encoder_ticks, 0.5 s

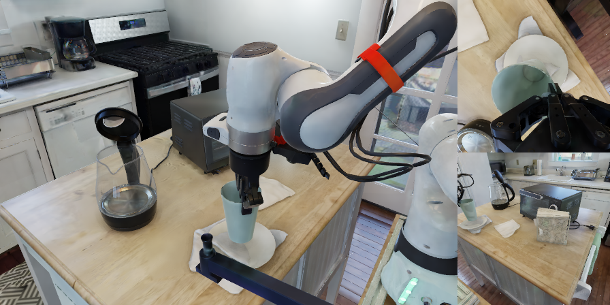R joints 23 -22 9 -155 -4 135 -13, 339 191 160, 8 -8 -99, -75 66 -12, 3. Camera 35 673 611, 51 -71 -48, -81 -59 0
2312,1799,2155,283,2004,3579,1895,3

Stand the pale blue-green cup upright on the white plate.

2306,1834,2161,259,1991,3642,1911,0
